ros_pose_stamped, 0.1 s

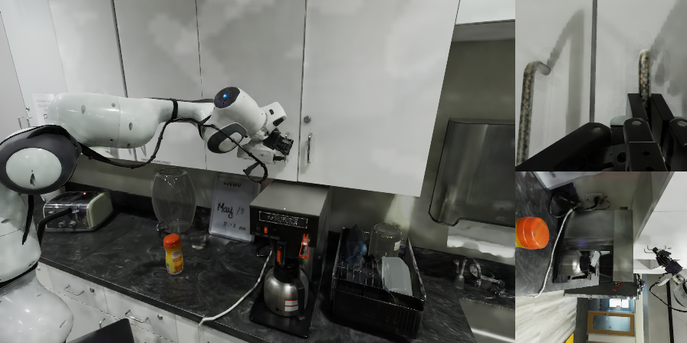R 751 40 578, 80 23 -56, -28 96 -1, 9. Camera 154 -624 778, 56 78 -30, 81 -58 0
pose: {position: {x: 0.7512, y: 0.0403, z: 0.5775}, orientation: {x: -0.125, y: 0.873, z: 0.063, w: 0.467}}
gripper: {position: 0.0089}

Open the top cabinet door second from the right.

pose: {position: {x: 0.7066, y: 0.0213, z: 0.5746}, orientation: {x: -0.110, y: 0.877, z: 0.059, w: 0.465}}
gripper: {position: 0.0006}
